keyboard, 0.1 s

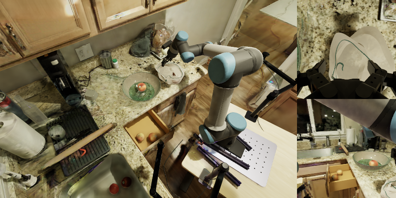R 141 865 987, -26 95 20, 69 3 73, 85. Camera 1017, 0 81 59, 100 0 0

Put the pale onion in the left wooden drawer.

> d7 r1 w27 i1 q4
